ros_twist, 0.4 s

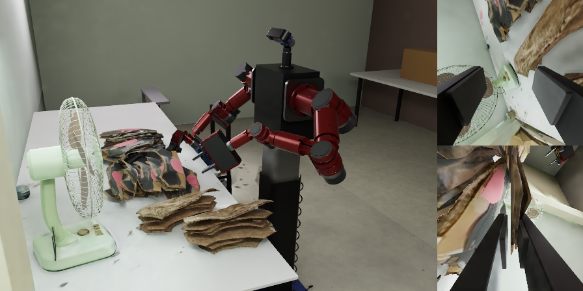R 494 -360 136, 54 84 -1, -28 19 94, 9. L 505 266 308, 63 -51 -59, -49 33 -81, 51. Camera 944 1679 924, -32 -88 -34, -94 34 0

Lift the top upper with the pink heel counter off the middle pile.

right_twist: {linear: {x: -0.002, y: 0.001, z: 0.009}, angular: {x: 0.01, y: -0.03, z: 0.00}}
right_gripper: {position: 0.000}
left_twist: {linear: {x: -0.021, y: -0.023, z: 0.017}, angular: {x: -0.15, y: 0.06, z: -0.14}}
left_gripper: {position: 0.051}
